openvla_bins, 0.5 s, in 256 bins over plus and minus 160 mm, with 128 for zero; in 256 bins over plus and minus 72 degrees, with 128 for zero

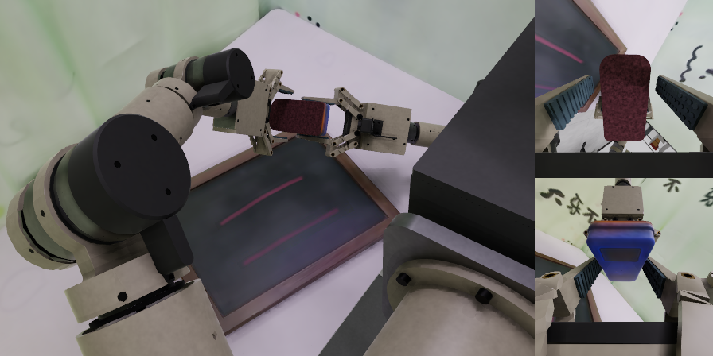R 64 -102 894, -97 -11 -19, 13 -99 -9, 55. L 32 -107 906, 49 -1 87, 13 -99 -8, 74. Camera 861, 0 -57 -82

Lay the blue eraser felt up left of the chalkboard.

128 128 128 128 128 128 170 128 128 128 128 128 128 49
